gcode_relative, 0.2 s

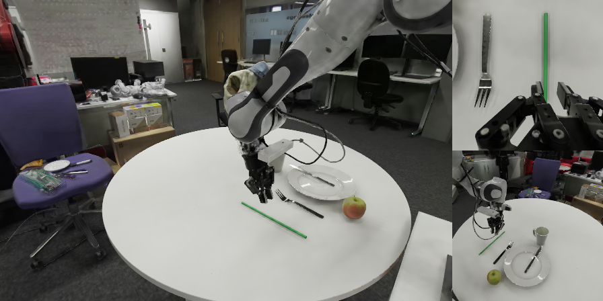R 530 12 73, -37 -1 -93, -1 100 -1, 28. Camera 174 563 555, 63 -65 -43, -72 -69 -2

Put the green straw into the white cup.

G91 G1 X-0.1 Y0.1 Z-10.9 A0.0 B0.0 C0.0 S27.2
